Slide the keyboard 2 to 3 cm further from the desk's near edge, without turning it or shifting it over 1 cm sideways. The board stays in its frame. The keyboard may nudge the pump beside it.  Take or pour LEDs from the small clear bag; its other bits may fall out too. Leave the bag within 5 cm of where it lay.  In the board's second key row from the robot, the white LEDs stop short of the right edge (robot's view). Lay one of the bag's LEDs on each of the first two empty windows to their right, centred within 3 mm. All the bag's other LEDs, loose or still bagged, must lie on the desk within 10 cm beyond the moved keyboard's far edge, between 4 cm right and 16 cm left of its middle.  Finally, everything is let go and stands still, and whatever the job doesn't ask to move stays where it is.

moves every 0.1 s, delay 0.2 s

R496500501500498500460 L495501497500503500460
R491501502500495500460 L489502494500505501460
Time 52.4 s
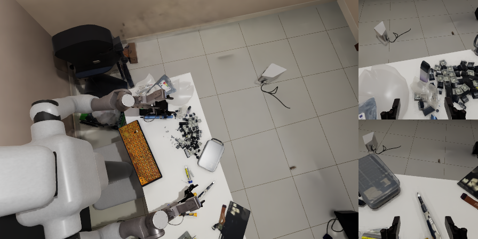C577 R527754219572561533542499409070e410743168 L493752330581558510512501401071e363738327

R482502504499490500460 L478504490501510502460
R475503504498487501462 L471504485501514502462e464467534
R483503501498492501474 L479504492501509501474e476474526
R483502501499491500492 L479505492502509502492
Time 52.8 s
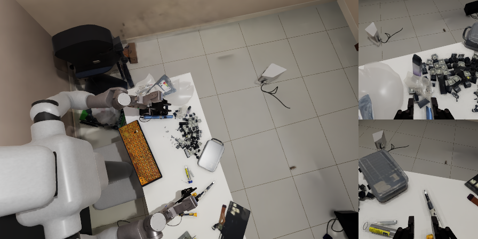C577 R520755222567561542553499415008e408741162 L486752325581559499498500400009e356732333

R476502506499486500500 L472505485501513502500
R481504501498490501500 L476504489501511502500
R480503502498490501500 L474506490502511502500
R475502505499487500500 L470505486502514502500
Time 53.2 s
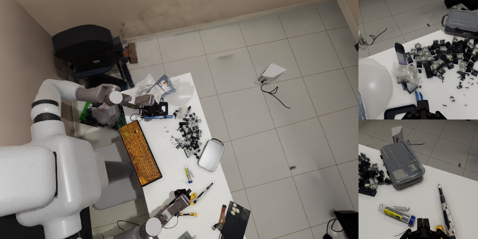C577 R513756223560562550565498424000e406736151 L477754321579561488483501401000e346720342

R480503502499490501500e498483475 L475507489501510503500
R479504502498490501500e500482476 L475506490501510502500
R476503504498486500500 L470505485501514502500
R479503503499489501500 L475506489501511502500
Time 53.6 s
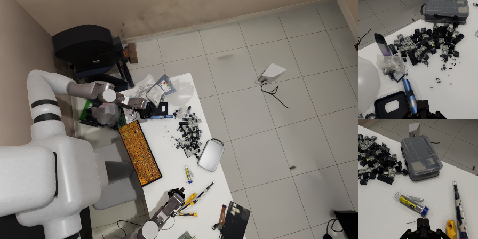C577 R503756225549563560578497438000e405729142 L466755314574562473464502407000e337707346

R481503501498490501500 L476507489501510502500
R475503505498487501500 L470507485501513502500e493463511
R480503503499490500500 L474507488502511502500e498463514
R481503503499490500500 L472510487502510503500
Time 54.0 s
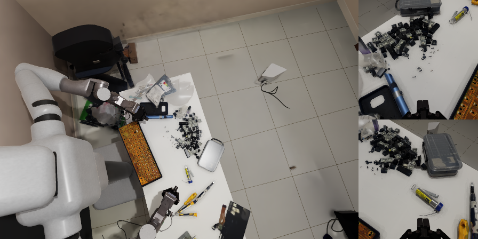C577 R494757227539564566588497452000e405723135 L456757309567563461448503414000e333696349

R477503504499488501500 L468510484501511503500
R479502503498489501500 L469510485501511503500
R478504503498489501500 L469510485502511503500
R476504504499488500500 L468511484502511502500
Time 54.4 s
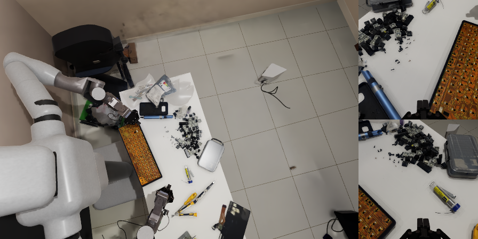C577 R486757229527565571594497467000e406718130 L444761303558565451434502425000e331685351

R477506504499489500500 L468511484501510502500e489495491
R476507504499489501500 L468511483501511503500e487500488
R473508505499488501500 L469510483501511502500
R474509504498488501500 L470509484501511502500
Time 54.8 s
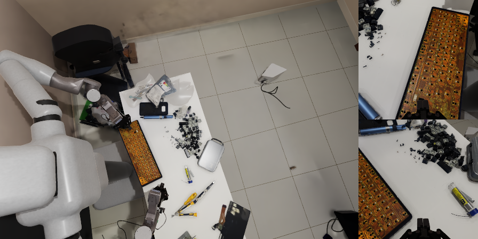C577 R476759231515566574598497483000e407714127 L431765297548567444422502437000e329682349

R471510504498488501500 L468510484500511503500e489502488
R470511505499487501500 L468510484500511502500e486506484
R473509505499489501500 L477507487500508501500
R473510504498488501500 L483506490500506501500
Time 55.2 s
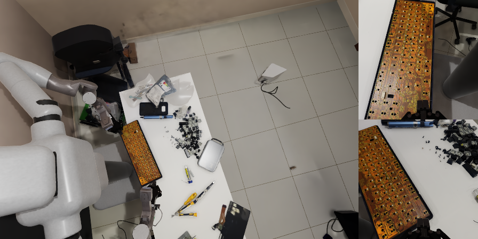C577 R465763233501567574600498501000e410710125 L419769290536569437413501451000e325682346

R468510507499485501500 L485505491500506501500e491509487
R477507505499490500500 L489504494500504501500e487514481
R478507504499490500500
R473508506499487500500
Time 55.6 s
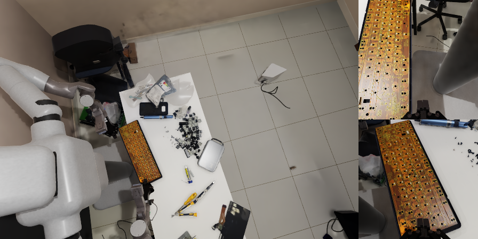C577 R455766235490568572599499515000e413709124 L413771287531570435410500457000e323683342

R477507505499489500500 Le492511486
R482505504499492500500 Le490513482
R484505503499493500500 L503499501
R486504503500493500500
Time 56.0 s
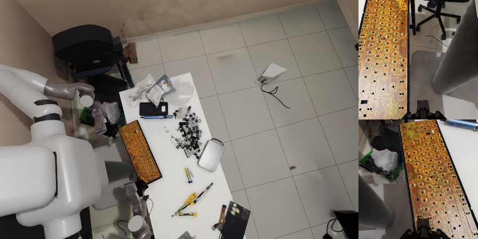C577 R446769236479569569595499530000e416709124 L414771287531569435410500457000e320687338

R489503503500494500500
R492502502500496500500 Le492513482
R494501502500497500500 Le491515480
R494502502500497500500 L503499500
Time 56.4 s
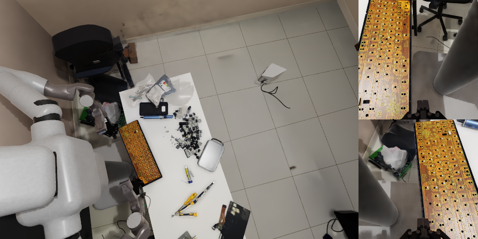C577 R440771237473569567592499538000e417711125 L413771287531570435410500457000e319688336

R494502502500497500500
R493502502500497501500
R494501502500497500500 Le495510486
R497501501 Le495509487
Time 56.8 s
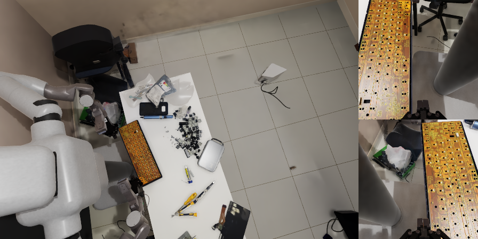C577 R438771238470570565591500542000e418711125 L414771287531570435410500457000e318691332

hold
hold
hold
R500505500 L500506499
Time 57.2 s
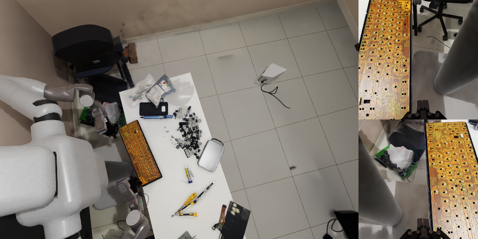C577 R437772238469570565590500543000e418712125 L414771287531570435410500457000e317693330

R501510499 L501511499
R502518498500499501500 L502518499
R502522498 L502523499
R502514499 L501514499
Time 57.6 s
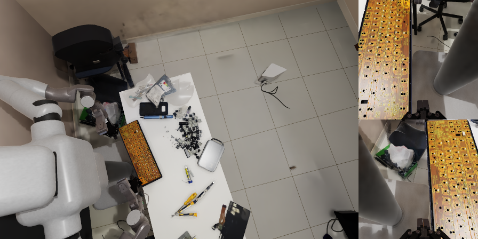C577 R437777237468569565590500544000e418713126 L414777287531570435410500457000e318695331

R503509501 L502509500
R504510502 L504510501
R507508503 L507508503
R509503504 L509503504
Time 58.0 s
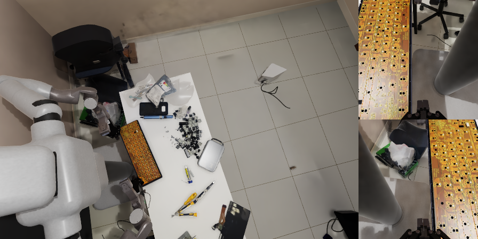C577 R438781237468569565590500544000e418716128 L415781287531570435410500457000e320698332

R511500505 L510500504
R511500504 L510500503
R508500502 L507500502
R506500502 L506500502
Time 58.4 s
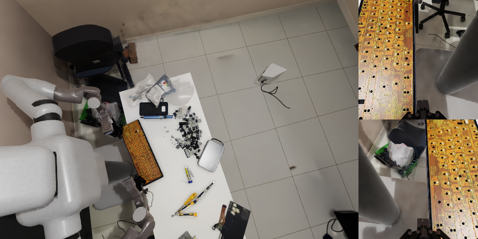C577 R441782239468569564590500545000e419718130 L419782289531570435410500457000e322701334

R506500503 L506500502
R507500503e510500501 L507500502
R507500502e511498500 L506500502
R507500501 L505499502
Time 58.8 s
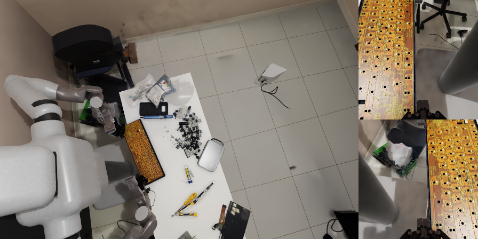C577 R443782240468569565590500544000e421719131 L421782289531570435410500457000e324703335

R505500501 L503499501
R502500501
hold
hold
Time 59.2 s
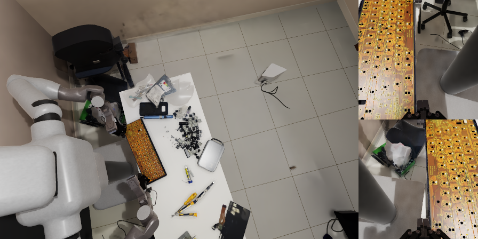C577 R445782240468569565590500544000e423719131 L422782290531570435410500457000e325704336

R500497499 L499497499
R499493499 L498493499
R500485501500501499540 L500483499499500500514
R501478504499501500540 L502476499499500499511
R509479514499504500540 L509479500499500498508
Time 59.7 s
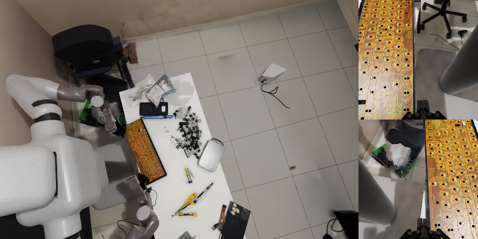C577 R445779241469569565590500544010e424719131 L422779290531569435410499457003e325703336

R518483524500508499532e511511512 L515484501
R513488520501506499519e510508509 L513490502499500499500
R514493521500505499508 L513494501498500498500
R520497527499508500500 L514498502
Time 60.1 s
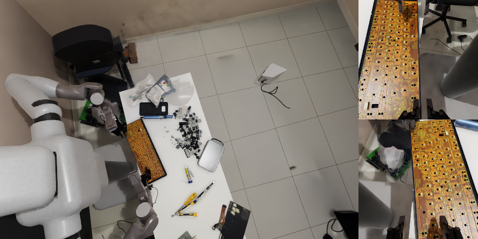C577 R450772248474571566594501535060e427723136 L427772290532567433410500456011e326704337

R522496531500509499500 L515499502498500499500
R522496530500509499500 L512498501
R522496531500509500500 L509499501499500499500e507501508
R522496531500509499500 L507499500e506500507
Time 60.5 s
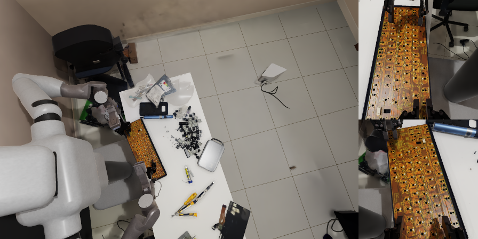C577 R458772258482572567597502524061e430729143 L431771291533565432410500456011e329706339

R522496531500509499500 L503500501
R521496531500509500500
R521496530500509500500
R521496530500509499500
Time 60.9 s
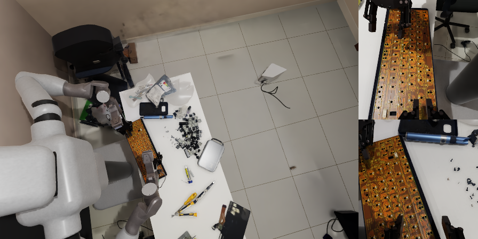C577 R467771270492573568599502510061e433735155 L433771291533565432410500456011e331707341

R522496530500509499500
R521496530500509500500
R521497530499509500500
R521497531499509500500
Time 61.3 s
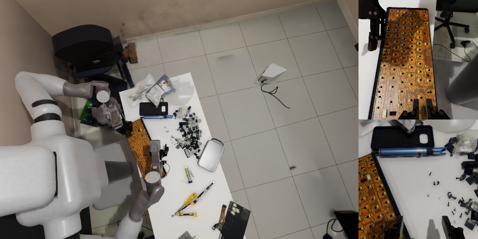C577 R477770283503574568600501495061e436740170 L433771291533565432410500456011e331707341

R521496531500509500500
R521496530500509500500
R521497530499509500500
R521496530499509500500
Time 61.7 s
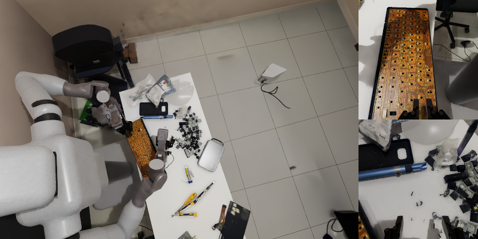C577 R484769293510574566598501483061e438741184 L433771291533565432410500456011e331707341

R520496530499509500500
R521497530499510500500
R519498529500509500500
R518501529500508500500
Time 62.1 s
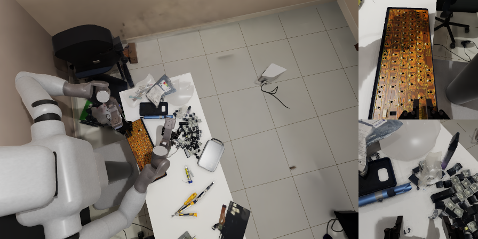C577 R494769307521576562595501468061e438739201 L433771291533565432410500456011e331707341

R517504527499507500500
R513503524500506500500
R510504519500505500500
R509505514499503499500
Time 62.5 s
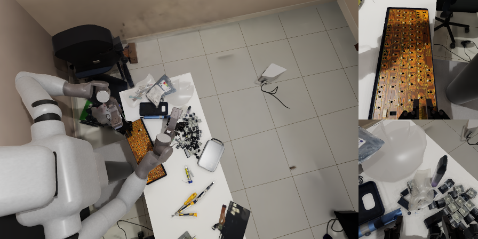C577 R499770316526576560591501459061e439736211 L433771291533565432410500456011e331707341

R508504511499502499500
R507503509499502499500
R506503508499502499500
R504502506
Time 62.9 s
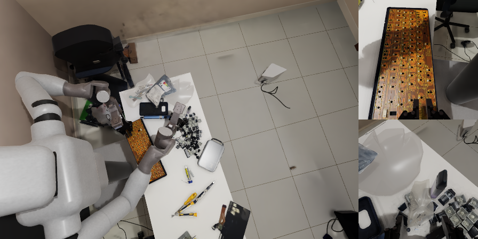C577 R502772321529576558589501455061e444733214 L433771291533565432410500456011e331707341

R504501505500501500500
R504501505500502500500
R505502505
R503502505
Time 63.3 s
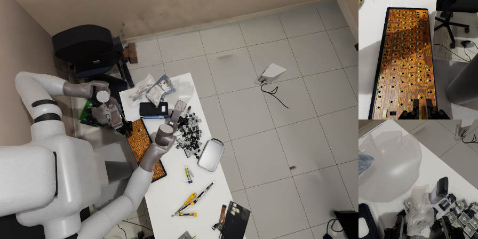C577 R504773324530576557588501453061e447730215 L433771291533565432410500456011e331707341

R502501503
hold
hold
hold
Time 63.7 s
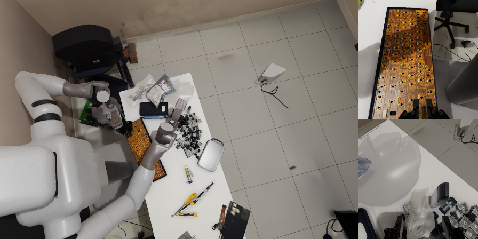C577 R504773325530576557588500453061e449729216 L433771291533565432410500456011e331707341

hold
R500502500
R499504499
R498507498
R498509498e509497493
R498509497e512496492
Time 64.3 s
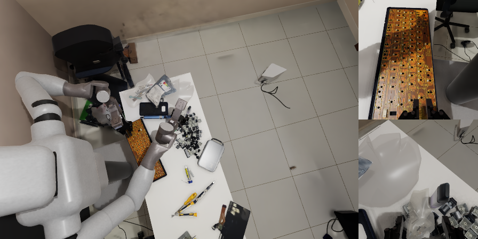C577 R504774325531576557588500453061e450729215 L433771291533565432410500456011e331707341

R503507495
R501506497499499499500
R500505498
R501505499
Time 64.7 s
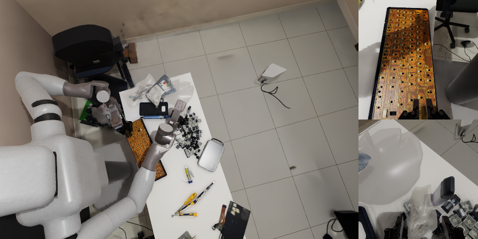C577 R503777325530576557588500453061e452728213 L433771291533565432410500456011e331707341

R501505499e509495496
R500506499e511494495
R504506497
R503506498
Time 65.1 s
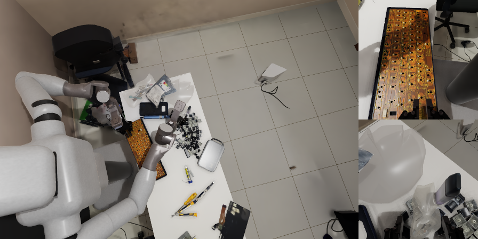C577 R503779325530576557589500454061e454727213 L433771291533565432410500456011e331707341

R501505499
R500502499
Re507496497
R500500499500500500495e507496497
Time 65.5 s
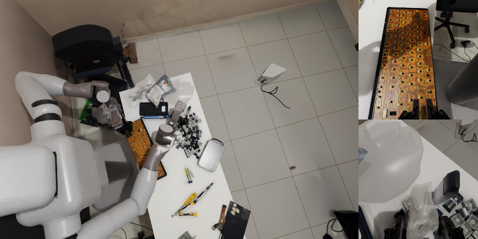C577 R503780325530576557588500453061e455726212 L433771291533565432410500456011e331707341

R503500498499499499495
R501501498500500500494
R501501499500500500494
R500501499500500500494
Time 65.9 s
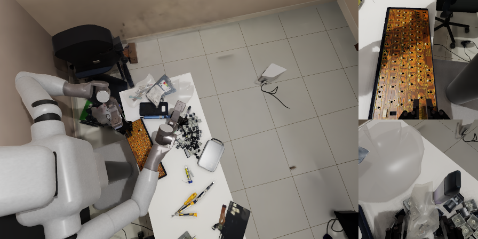C577 R503780325530576557589500454056e457725212 L433771291533565432410500456011e331707341

R500501499500500500494
R500501499500500500494
R499501500500500500494
R499501500500500501494
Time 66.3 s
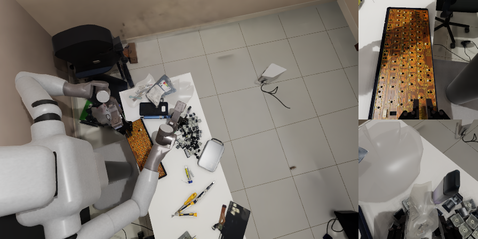C577 R504780325530576557589500454048e457725211 L433771291533565432410500456011e331707341

R499501500500500501495
R499500500500500500495
R500500500500500500507
hold
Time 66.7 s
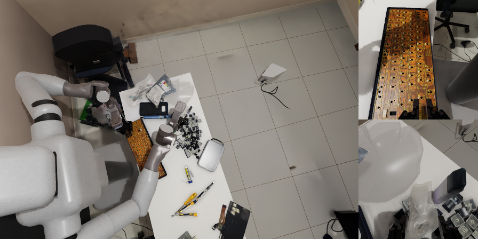C577 R503780325530576557589500454048e457725211 L433771291533565432410500456011e331707341

R500497500
R499494500
R499492500
R500491501
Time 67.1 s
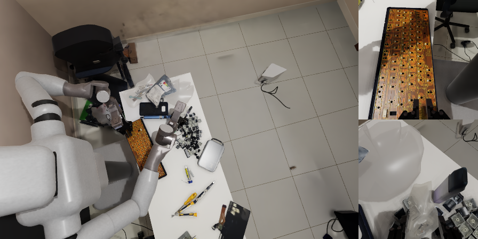C577 R503779324530577557589500454048e457725211 L433771291533565432410500456011e331707341

R500492500e508494498
R501494500e508494498
R505495500
R503496501
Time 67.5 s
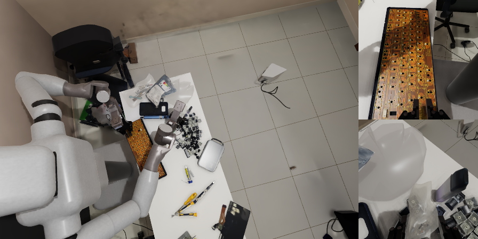C577 R502778324529577557589501454048e458725211 L433771291533565432410500456011e331707341

R502497501
R502497501
R502497501
R502498501
R501498501
hold
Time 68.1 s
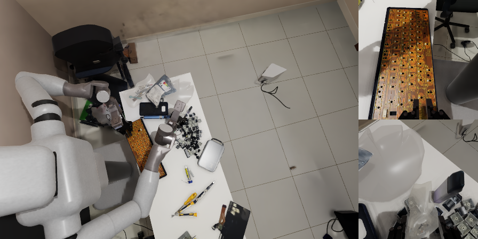C577 R503777324530576557589500454048e459724210 L433771291533565432410500456011e331707341

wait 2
R499498499499497500500
R497495497499495501500
R492493494500490500500
R485493492501485500500
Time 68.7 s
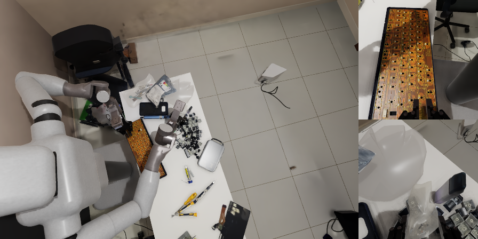C577 R502776324527577558590500457048e461723208 L433771291533565432410500456011e331707341

R476495491501483499500e519489476
R470496491501483498500e516490477
R480499494500490498500
R481500495501490498500
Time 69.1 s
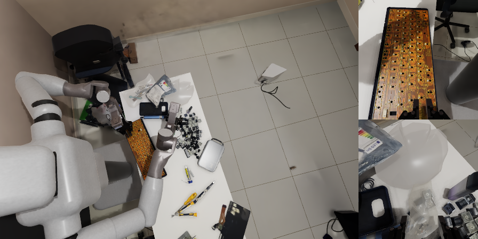C577 R491774321513576564598500481048e466720201 L433771291533565432410500456011e331707341

R470499495502486498500
R477501495501490499500
R477500496501489499500
R470499495502485498500
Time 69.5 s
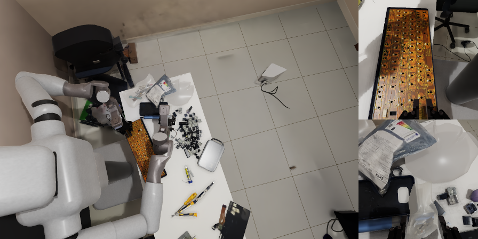C577 R482773320505574567600499494048e469718196 L433771291533565432410500456011e331707341

R477500495501489498500
R479500494501489498500
R472499495503485498500
R476500495504483498500
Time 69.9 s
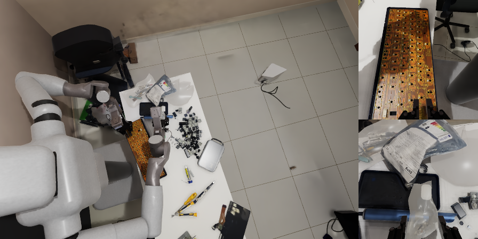C577 R470772318492572569599495516048e471716193 L433771291533565432410500456011e331707341

R483501496504483498500
R493501497505484497500
R496501497506484497500
R501503494505486498500
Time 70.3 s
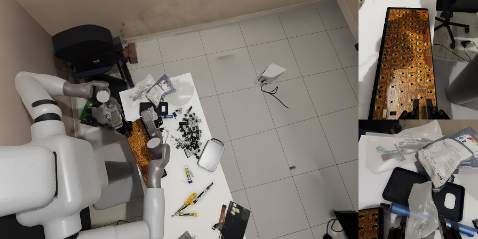C577 R462772318476566571591490540048e474712191 L433771291533565432410500456011e331707341

R503503492505488498500
R507502485505492498500
R510502478505494499500
R513503474505496500500e497505475
